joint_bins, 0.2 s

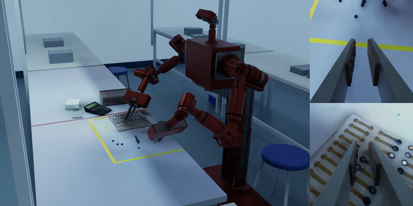R joints 135 -59 -133 -107 45 72 15, 440 -185 42, 58 41 -71, 58 -81 0, 14. L joints -115 -64 100 -107 -73 98 47, 431 296 117, 10 -70 -71, -99 -14 0, 15. Camera 944 1676 839, -32 -88 -34, -94 34 0

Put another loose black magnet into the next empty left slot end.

132 115 128 146 122 123 128 40 128 128 128 128 128 128 128 40
